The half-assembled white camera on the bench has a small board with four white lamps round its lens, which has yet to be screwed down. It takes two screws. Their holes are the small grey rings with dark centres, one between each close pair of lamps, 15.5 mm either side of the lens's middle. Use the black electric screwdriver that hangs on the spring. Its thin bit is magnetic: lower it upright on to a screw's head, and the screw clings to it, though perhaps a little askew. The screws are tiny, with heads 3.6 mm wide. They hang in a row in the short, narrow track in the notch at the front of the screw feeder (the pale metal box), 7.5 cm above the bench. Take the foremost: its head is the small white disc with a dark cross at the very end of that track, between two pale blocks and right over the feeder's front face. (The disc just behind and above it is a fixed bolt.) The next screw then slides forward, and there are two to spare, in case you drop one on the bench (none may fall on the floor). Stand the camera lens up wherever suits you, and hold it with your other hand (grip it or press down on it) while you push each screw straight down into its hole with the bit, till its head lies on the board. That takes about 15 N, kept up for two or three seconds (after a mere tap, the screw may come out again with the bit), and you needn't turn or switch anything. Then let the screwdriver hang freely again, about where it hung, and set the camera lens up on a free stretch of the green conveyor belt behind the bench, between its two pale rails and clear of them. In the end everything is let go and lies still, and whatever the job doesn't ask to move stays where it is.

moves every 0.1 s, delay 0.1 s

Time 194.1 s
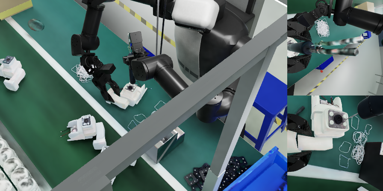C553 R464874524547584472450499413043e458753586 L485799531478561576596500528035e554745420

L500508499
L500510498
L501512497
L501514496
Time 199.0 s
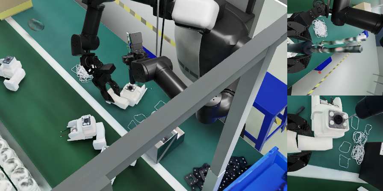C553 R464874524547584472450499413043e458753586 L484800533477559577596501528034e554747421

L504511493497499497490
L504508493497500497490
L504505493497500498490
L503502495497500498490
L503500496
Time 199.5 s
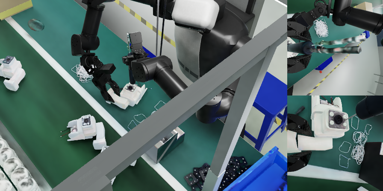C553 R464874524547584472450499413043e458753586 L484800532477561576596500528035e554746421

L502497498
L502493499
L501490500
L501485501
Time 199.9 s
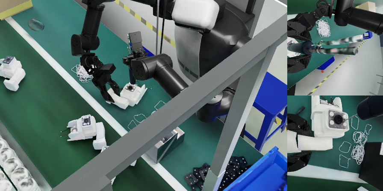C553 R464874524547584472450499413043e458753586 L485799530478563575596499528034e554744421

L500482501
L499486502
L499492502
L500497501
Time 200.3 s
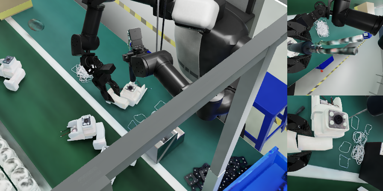C553 R464874524547584472450499413043e458753586 L485795531478563575596499528034e554741421

L500497500
L500497500
L500497500
hold
hold
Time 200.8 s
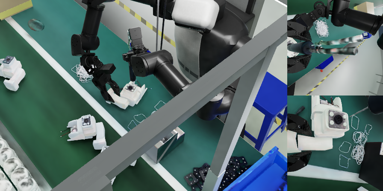C553 R464874524547584472450499413043e458753586 L485795531478562575596499528034e554741420

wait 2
L507495495
L514489489
L523484478
L530483471
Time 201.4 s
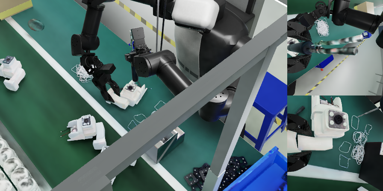C553 R464874524547584472450499413043e458753586 L489792528479562575596499528034e558740417

L536490466501499500490
L538497464
L540501463501500500490
L540502463
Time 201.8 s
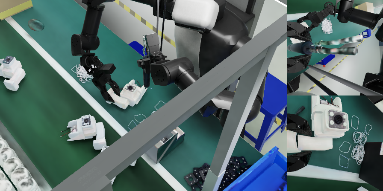C553 R464874524547584472450499413043e458753586 L503788514479562576596499528034e576739407

L539504463502499500490
L539507464
L536512467
L534516471
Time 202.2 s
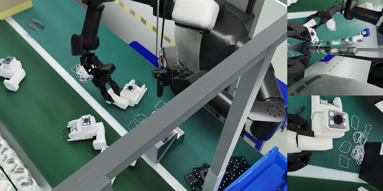C553 R464874524547584472450499413043e458753586 L519789500478560577596499528034e600741401

L530520475
L527522477
L525524480
L524525481
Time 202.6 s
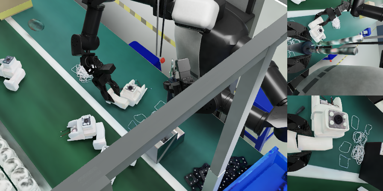C553 R464874524547584472450499413043e458753586 L530796490478560576596500528034e619745402

L522522485
L518518487
L511511494
L505505498
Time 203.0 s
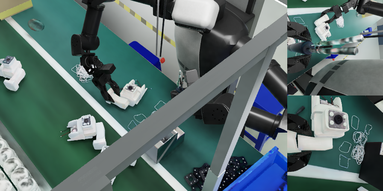C553 R464874524547584472450499413043e458753586 L537803484478560577596499529034e630748405

L501502500
L501502500
L501502501
L501502501
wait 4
L498500495
L496500490
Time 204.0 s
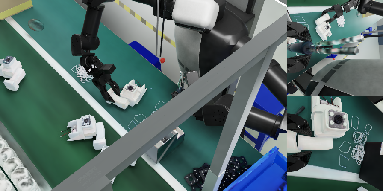C553 R464874524547584472450499413043e458753586 L538804484478560577596499529034e631748405

L495502489
L496503491
L499506496
L500508499
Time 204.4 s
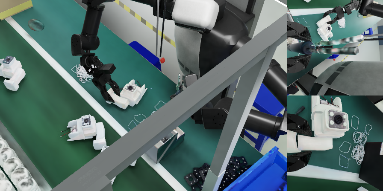C553 R464874524547584472450499413043e458753586 L536805480478560577596499529034e631748405

L500507500
L500506500
L500503500
hold
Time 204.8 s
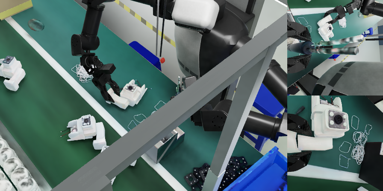C553 R464874524547584472450499413043e458753586 L536808480478560577596499529034e631749405

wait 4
L499500500
L499501500
L499502501
L500502501
L500502500
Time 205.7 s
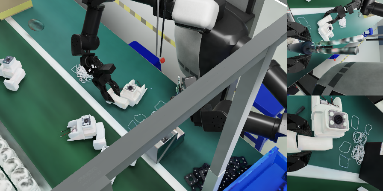C553 R464874524547584472450499413043e458753586 L536808480478560577596499529034e631749405

L500502500
L500502500
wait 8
L500500499
L500499500
L499498500
L499498500
L500497500
L500497500
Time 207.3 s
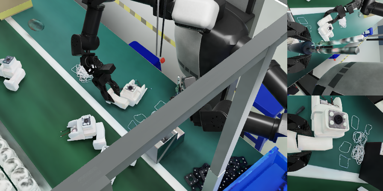C553 R464874524547584472450499413043e458753586 L536808480478560577596498529034e630749405

L500496500
L500496501
L500495501
L500495501
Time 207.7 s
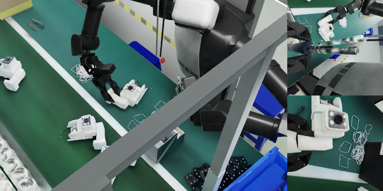C553 R464874524547584472450499413043e458753586 L536808480478561576596498529034e630749405

L500494501
L500494502
L500494502
L500494502
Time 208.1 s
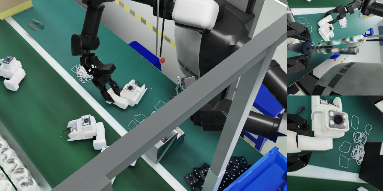C553 R464874524547584472450499413043e458753586 L536808480478561576596498529034e630749405

L500494501
L500494501
L500492501
L500491502
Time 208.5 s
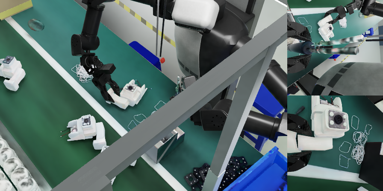C553 R464874524547584472450499413043e458753586 L536807480478561576596498529034e630749405

L500489502
L500488501
L500490501
L500494501
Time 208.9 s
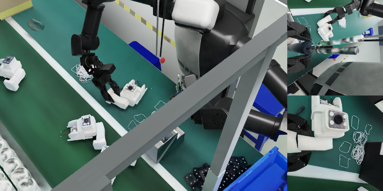C553 R464874524547584472450499413043e458753586 L536805480478561576596498529034e631748405

L500496502
L500496502
L500496502
L500496502
L500496501
L500497501
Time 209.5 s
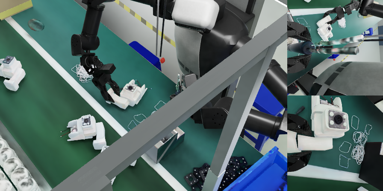C553 R464874524547584472450499413043e458753586 L536804480478560577596498529034e631748405

hold
hold
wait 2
L494493505
L489487510
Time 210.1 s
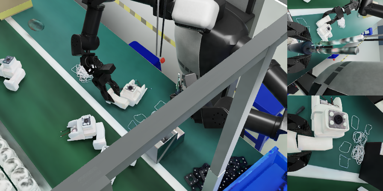C553 R464874524547584472450499413043e458753586 L536803481478560577596498529034e629748404

L479483520
L473483526
L467487533
L463492535499501502490
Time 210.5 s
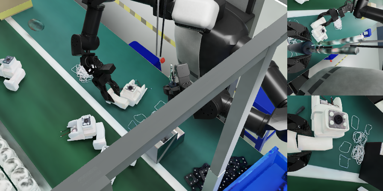C553 R464874524547584472450499413043e458753586 L527797489477560577595498530034e616746402

L462494538
L462494539499502501490
L461494539
L461493539499501501490
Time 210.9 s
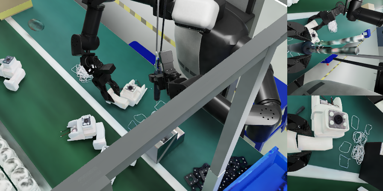C553 R464874524547584472450499413043e458753586 L512795503477560576596499529034e592744402

L461494538
L462494539499501501490
L463497537
L464500535
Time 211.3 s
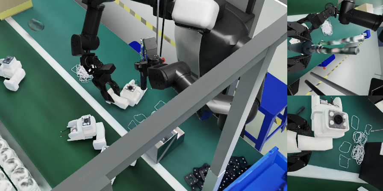C553 R464874524547584472450499413043e458753586 L496793518477561576596500528034e569743410

L467505531
L469508529
L475509523
L480508519
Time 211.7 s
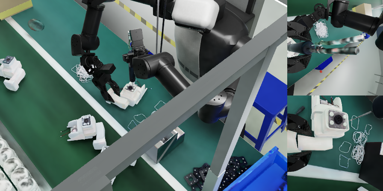C553 R464874524547584472450499413043e458753586 L484794530477561576596501528034e555743419

L489506510
L496504504
L499503500
L499502500
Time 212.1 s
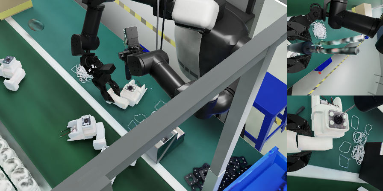C553 R464874524547584472450499413043e458753586 L480795534477561576596501528034e551744424

L499502500
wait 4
L498500501
L497501502
L497501502
L498502501
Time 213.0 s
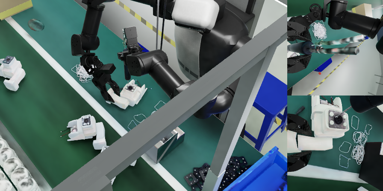C553 R464874524547584472450499413043e458753586 L479796534477561576596501528034e550744424

L498503500
L499504500
L500504500
L501503500
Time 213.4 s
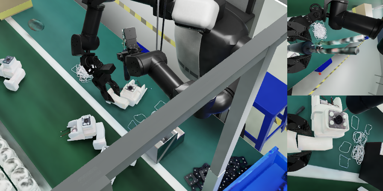C553 R464874524547584472450499413043e458753586 L478797534477561576596501528034e550745425

L500502500
L500502500
hold
hold
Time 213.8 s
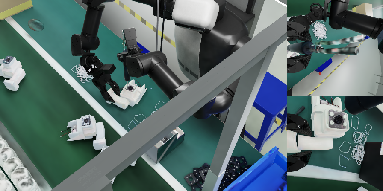C553 R464874524547584472450499413043e458753586 L478798534477561576596501528034e550745425

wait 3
L500501499
hold
L500502499
hold
L500502499
hold
L500502499
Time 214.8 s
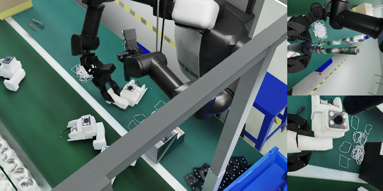C553 R464874524547584472450499413043e458753586 L478798534477561576596501528034e550746425

L500502499
L500502499
L500502499
L500502499
L500502499
L500502499
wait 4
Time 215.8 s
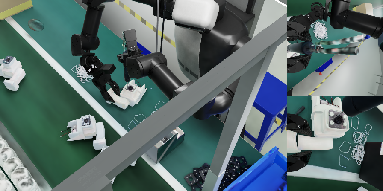C553 R464874524547584472450499413043e458753586 L478799534477561576596501528034e550746425

L499499500
L499499501
L499500501
L499501501
L499503501
L500505501
L500507501
L500509500
L500510499
L501513499
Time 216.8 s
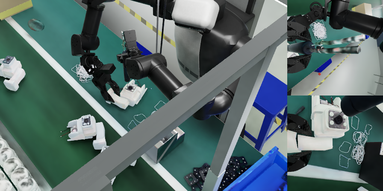C553 R464874524547584472450499413043e458753586 L478800535477560577596501528034e550747425

L501514498
L501516497497499499490
L501516496497499498490
L502515495497499498490
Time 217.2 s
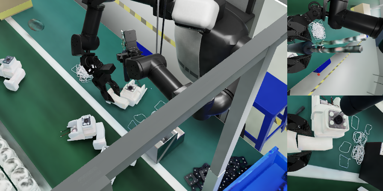C553 R464874524547584472450499413043e458753586 L477800536477559577596502528035e550748425

L502515494497499498490
L502515494497499498490
L502515494497499498490
L502515494497499498490
L502515494497500498490
L502515494497500498490
L502515494497499498490
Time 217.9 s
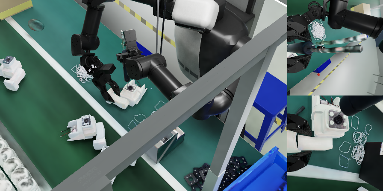C553 R464874524547584472450499413043e458753586 L477800536477559577596502528034e549748425

L502515494497499498490
L503515494497499498490
L503515494497499498490
L503514494497499498490
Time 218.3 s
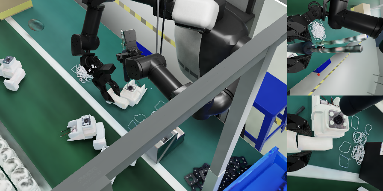C553 R464874524547584472450499413043e458753586 L477800536476559577596502528034e549748425

L502514494497499498490
L502514494497500498490
L502514494497500498490
L502514494497499498490
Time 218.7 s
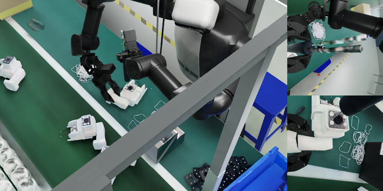C553 R464874524547584472450499413043e458753586 L477800536477559577596502528034e549748425

L503514494497499498490
L503514494497499498490
L503514494497500498490
L503514494497500498490
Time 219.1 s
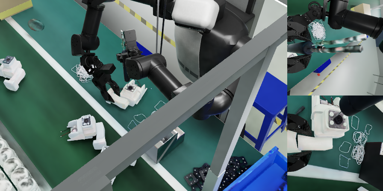C553 R464874524547584472450499413043e458753586 L477800536476559577596502528034e549748425

L502514494497499498490
L502514494497499498490
L502514494497499498490
L503514494497500498490
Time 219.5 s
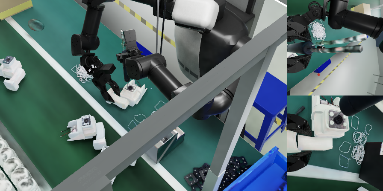C553 R464874524547584472450499413043e458753586 L477800536476559577596502528034e549748425

L503514494497500498490
L502514494497499498490
L502514494497499498490
L502514494497499498490
L503514494497500498490
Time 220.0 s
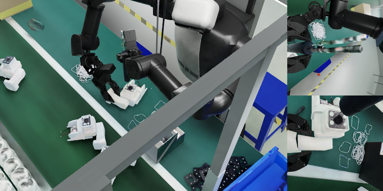C553 R464874524547584472450499413043e458753586 L477800536477559577596502528034e549748425

L503514494497500498490
L502514494497499498490
L502514494497499498490
L502514494497499498490
L503514494497500498490
L503511494497500498490
L503507494497499498490
L502504495
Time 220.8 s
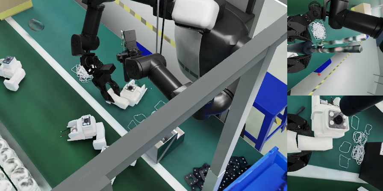C553 R464874524547584472450499413043e458753586 L477800536477560577596502528034e549748425

L502501496
L502499497
L502497499
L501493500
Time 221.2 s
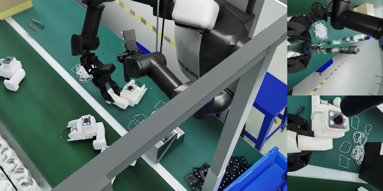C553 R464874524547584472450499413043e458753586 L478800534477562575596501529035e549746425

L501489501
L501484502
L500481502
L500486502
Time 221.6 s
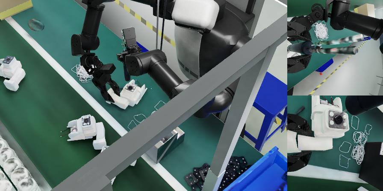C553 R464874524547584472450499413043e458753586 L478797534477563575596500529034e549744425

L500493502
L500497502
L500497502
L501497502
L501497502
L500497501
L500498501
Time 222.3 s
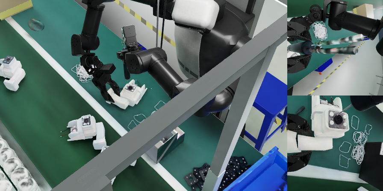C553 R464874524547584472450499413043e458753586 L478795534477562575596500529034e549743425

hold
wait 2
L508496497
L517493493
L530495487
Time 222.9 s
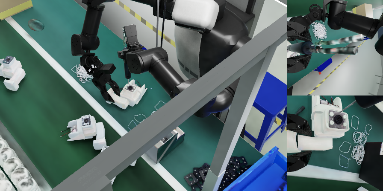C553 R464874524547584472450499413043e458753586 L480793534477562575596500529034e551743424

L538498483
L545501481
L545501481
L544506481499500500490
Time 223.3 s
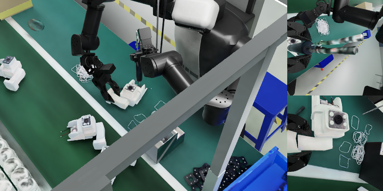C553 R464874524547584472450499413043e458753586 L495792528477562575596501529034e561742415

L542511482
R497489500 L533525487
R494478501 L523537491
R489463498 L514543495
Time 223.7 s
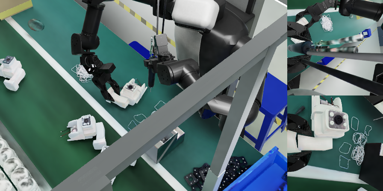C553 R464872525548584473451500413043e459751588 L509798522476562575596503529034e573745408

R487455497 L508544498
R483451497498502500490 L505544500
R480450497498504500490 L504545500
R469458498498512501490 L504539500
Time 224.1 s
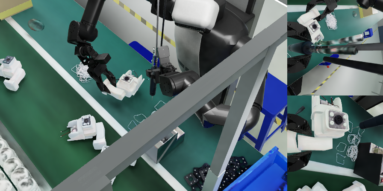C553 R459856527548584473449502414043e463747598 L510813521476562575596503529034e576754407

R462466499498518501490 L504532500
R460480502499521501490 L504518500
R461490502498522501490 L504509500
R462495503499523501490 L503504500499501499531
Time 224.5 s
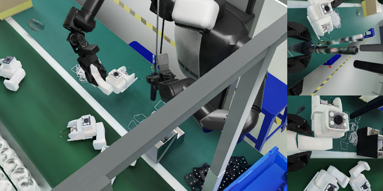C553 R445846528539584462429501429043e469746607 L511822521476562575596502529034e576760408

R463496505499524500490 L502504500499501499531
R465494502499523501490 L502504500499500499528
R465494503499523501490 L501504499499500499514
R467493502498523501490 L502502500500500499505
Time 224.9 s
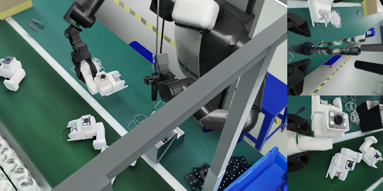C553 R431846531524584452410501457043e472748611 L511823521477563574596502529062e576760408

R466494502498523500490 L502501500
R467494502499522500490 L503493492
R466494503499522501490 L505485484
R466493503499523501490 L505476476500500501507
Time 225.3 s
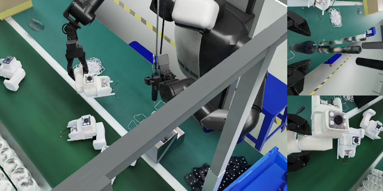C553 R417845534506584447401500489043e474749613 L513822520478563575596500528064e578758407

R467494503499523501490 L505471473500500501507
R466493501499522501490 L504473475499499501508
R466494502499522501490 L503477479499499502505
R464493503499522501490 L502487488
